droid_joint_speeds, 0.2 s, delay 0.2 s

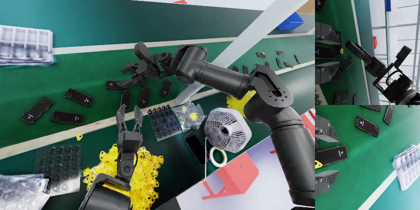R joints -91 -25 114 -58 -82 22 28, 662 -51 73, 32 54 -78, 86 -51 0, 67. L joints 0 20 -34 -126 19 33 20, 487 -21 123, 89 -38 -25, -39 -92 0, 42. Camera 297 162 691, 26 -46 -85, -38 -86 34

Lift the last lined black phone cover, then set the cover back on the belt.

[0.00, 0.00, 0.02, 0.01, 0.04, -0.05, 0.04, 0.38, -0.01, -0.01, -0.03, 0.05, -0.04, -0.06, 0.02, 0.61]
